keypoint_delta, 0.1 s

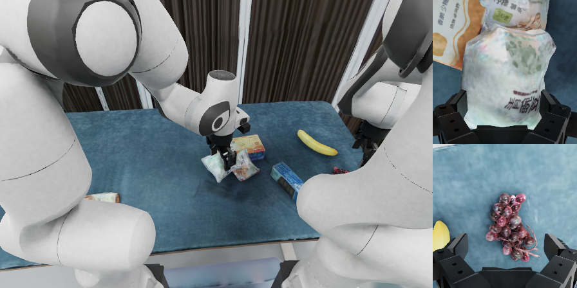R 479 621 573, 0 100 0, -14 0 -99, 81. L 13 650 578, -1 100 0, 57 0 -82, 72. Camera 749, 0 70 71, 100 0 0

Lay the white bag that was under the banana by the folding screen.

R500500500501500504500500495 L494488494502499495499501503
